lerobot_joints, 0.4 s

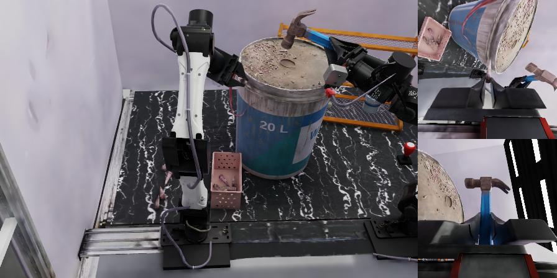R joints 60 55 58 13 12 -89, 222 -49 482, 64 71 28, -14 -25 96, 25. L joints -8 72 113 -90 25 -60, 191 177 404, 53 -50 -68, 45 -52 73, 14. Camera -738 297 997, 76 -3 -65, -4 -100 0
{"right_j1.pos": 60.3, "right_j2.pos": 54.7, "right_j3.pos": 58.4, "right_j4.pos": 13.2, "right_j5.pos": 11.6, "right_j6.pos": -89.1, "right_grip.pos": 27, "left_j1.pos": -8.1, "left_j2.pos": 71.7, "left_j3.pos": 112.6, "left_j4.pos": -90.2, "left_j5.pos": 24.8, "left_j6.pos": -60.3, "left_grip.pos": 15}

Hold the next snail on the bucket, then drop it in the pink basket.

{"right_j1.pos": 60.4, "right_j2.pos": 54.6, "right_j3.pos": 58.5, "right_j4.pos": 13.1, "right_j5.pos": 11.5, "right_j6.pos": -89.1, "right_grip.pos": 0, "left_j1.pos": -4.2, "left_j2.pos": 60.8, "left_j3.pos": 83.6, "left_j4.pos": -85.1, "left_j5.pos": 17.5, "left_j6.pos": -71.5, "left_grip.pos": 0}
